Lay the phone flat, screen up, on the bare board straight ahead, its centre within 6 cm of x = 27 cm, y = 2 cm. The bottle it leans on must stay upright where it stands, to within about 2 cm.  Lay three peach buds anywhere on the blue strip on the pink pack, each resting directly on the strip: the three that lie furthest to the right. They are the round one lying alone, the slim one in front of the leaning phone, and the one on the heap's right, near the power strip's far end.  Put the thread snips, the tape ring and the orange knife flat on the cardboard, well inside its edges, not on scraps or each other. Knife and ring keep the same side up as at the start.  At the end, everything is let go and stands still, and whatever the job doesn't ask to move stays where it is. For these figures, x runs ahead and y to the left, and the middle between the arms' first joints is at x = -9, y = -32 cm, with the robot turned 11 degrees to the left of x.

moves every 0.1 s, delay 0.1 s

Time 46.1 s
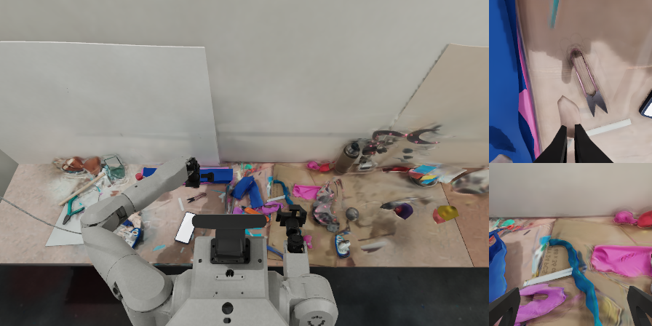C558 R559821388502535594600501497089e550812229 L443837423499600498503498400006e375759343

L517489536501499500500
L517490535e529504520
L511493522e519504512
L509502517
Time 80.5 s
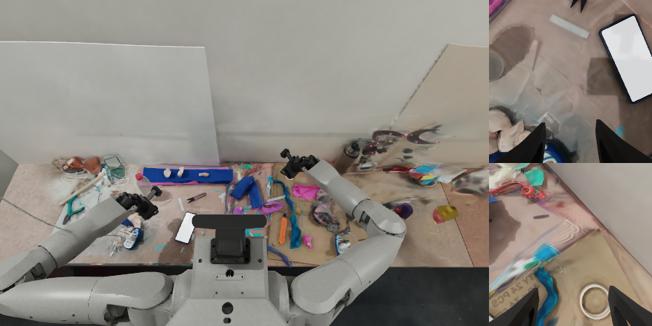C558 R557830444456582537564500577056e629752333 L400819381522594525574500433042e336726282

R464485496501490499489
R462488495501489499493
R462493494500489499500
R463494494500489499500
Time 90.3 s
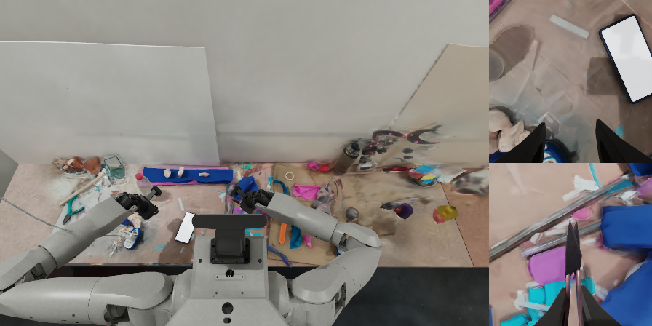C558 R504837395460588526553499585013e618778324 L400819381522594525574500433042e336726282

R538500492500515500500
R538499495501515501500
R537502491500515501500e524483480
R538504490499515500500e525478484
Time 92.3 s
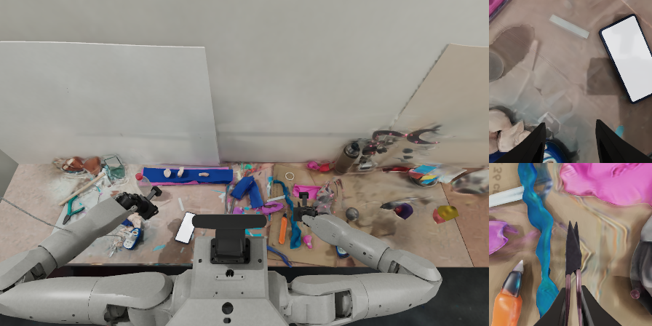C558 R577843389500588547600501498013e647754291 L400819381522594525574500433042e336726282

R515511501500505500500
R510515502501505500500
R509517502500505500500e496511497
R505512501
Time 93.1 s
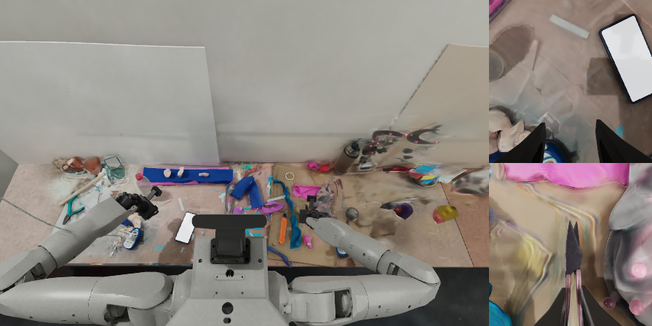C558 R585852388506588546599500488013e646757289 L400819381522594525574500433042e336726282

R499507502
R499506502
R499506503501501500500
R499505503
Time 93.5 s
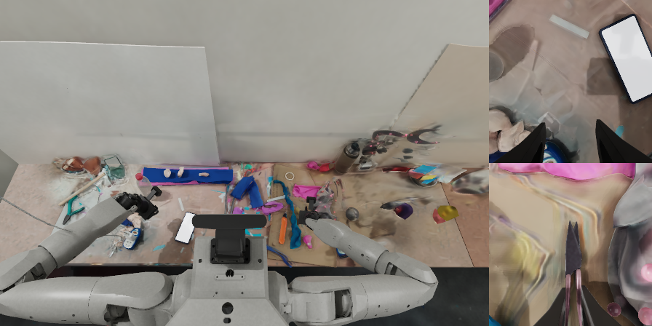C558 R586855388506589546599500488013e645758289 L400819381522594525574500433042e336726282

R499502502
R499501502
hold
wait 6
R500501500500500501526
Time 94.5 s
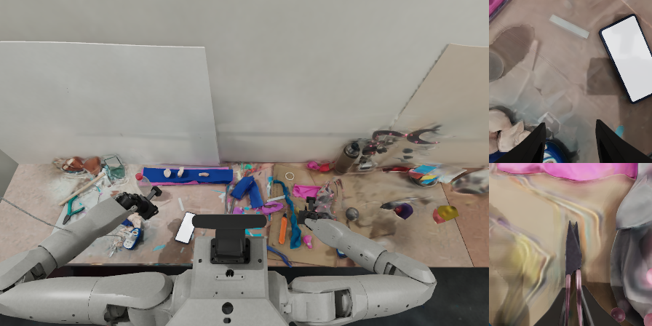C558 R585856389506588547599500487013e645759290 L400819381522594525574500433042e336726282

R500500500500500501526
R499500500500500500517
R497499500
R498491500
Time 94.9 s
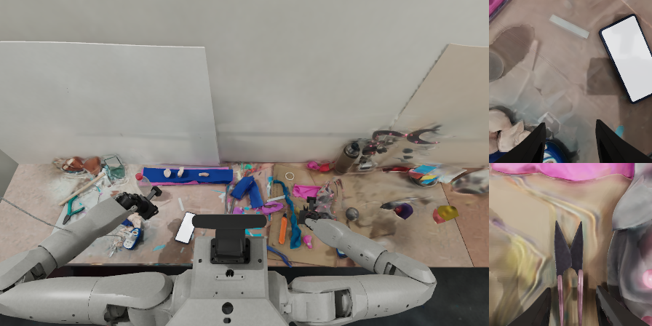C558 R586856389507588547599499487037e645759290 L400819381522594525574500433042e336726282

R498484500
R500473501
R505465502
R507460505
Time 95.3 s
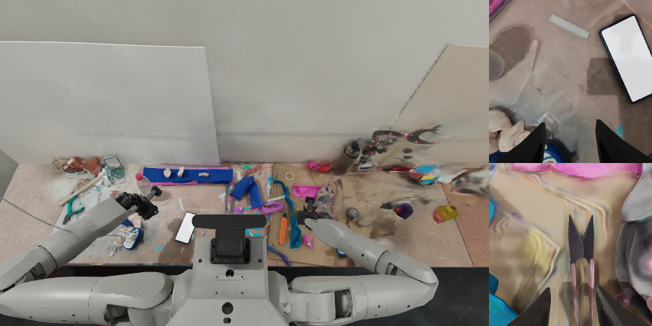C558 R583852387505589546599501488038e646757289 L400819381522594525574500433042e336726282

R506460504
R504463502
R504464501
R504468502
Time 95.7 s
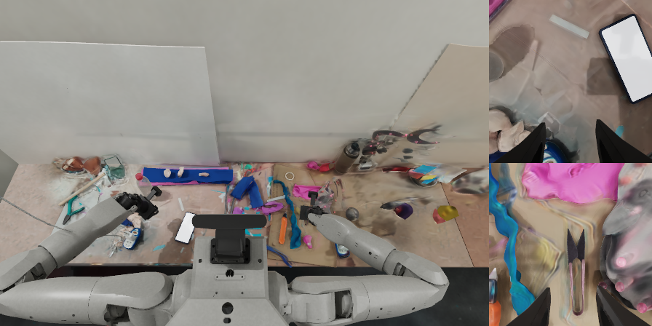C558 R584838388505589546599501487038e649750288 L400819381522594525574500433042e336726282

R504471503
R504483502
R503492501
R503497501
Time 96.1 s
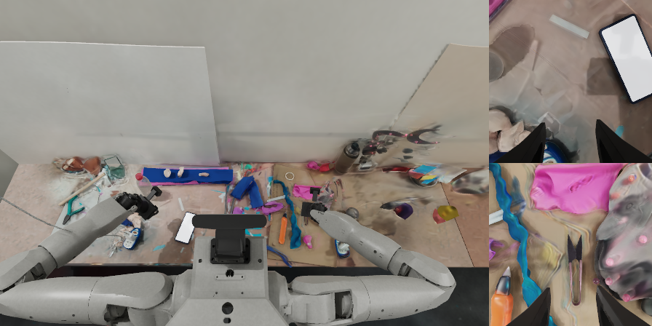C558 R584830389505588547599501488038e650745288 L400819381522594525574500433042e336726282

R503498501
R502498501
R502498501
hold
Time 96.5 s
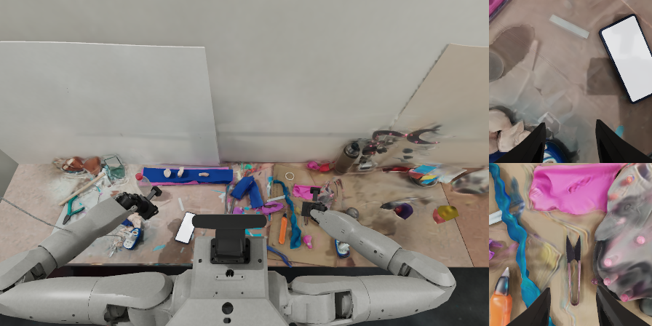C558 R585830389506588547599500487038e650745288 L400819381522594525574500433042e336726282

hold
hold
hold
hold
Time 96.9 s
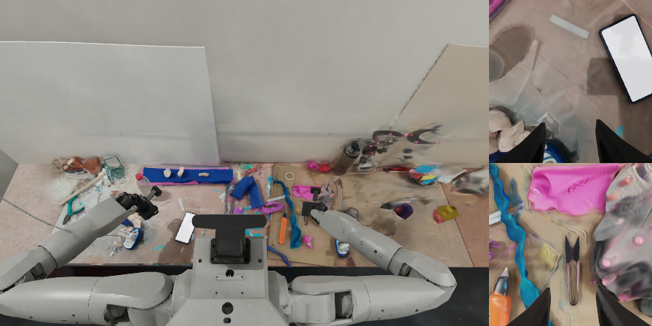C558 R585830389506588547599500487038e651745288 L400819381522594525574500433042e336726282

hold
hold
hold
hold
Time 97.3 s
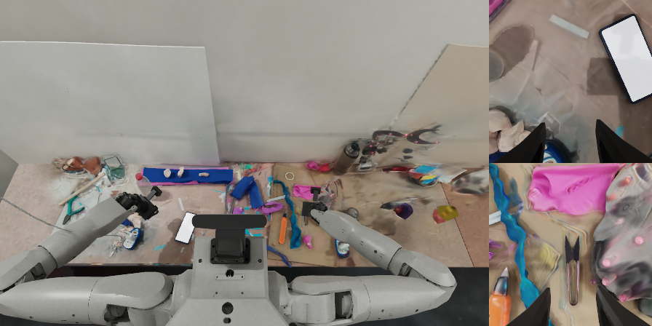C558 R585829389506588547599500487038e651745288 L400819381522594525574500433042e336726282

hold
hold
hold
hold
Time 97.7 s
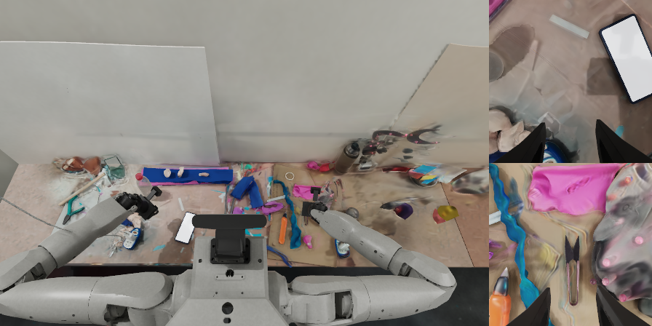C558 R585829389506588547599500487038e651745288 L400819381522594525574500433042e336726282

done
